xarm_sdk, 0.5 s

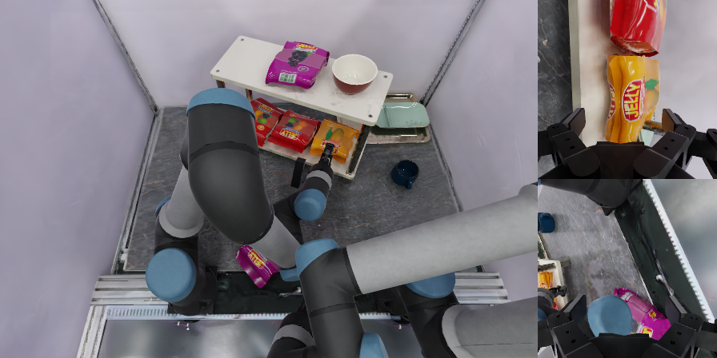R -68 -24 211, 54 -24 -81, -70 41 -59, 85. L 393 -123 124, 83 -30 -47, 43 -17 88, 85. Camera -160 32 947, 50 4 -86, 0 -100 -5
right.set_servo_cartesian([-67.5, -24.3, 210.6, -143.9, 3.1, -118.0])
right.set_gripper_position(849)
left.set_servo_cartesian([393.0, -123.1, 124.2, 117.9, -0.8, 69.9])
left.set_gripper_position(847)

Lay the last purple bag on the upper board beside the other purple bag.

right.set_servo_cartesian([-67.7, -24.3, 210.3, -143.9, 3.1, -118.0])
right.set_gripper_position(850)
left.set_servo_cartesian([351.0, -103.8, 139.0, 118.0, -0.6, 69.8])
left.set_gripper_position(848)
